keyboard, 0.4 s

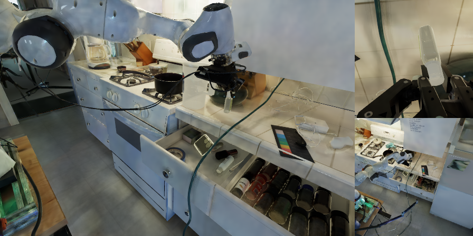R 229 255 694, 36 87 33, -67 0 74, 23. Camera 565, 1 48 88, 100 -2 0

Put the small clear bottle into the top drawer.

> a5 s7 e2 x23
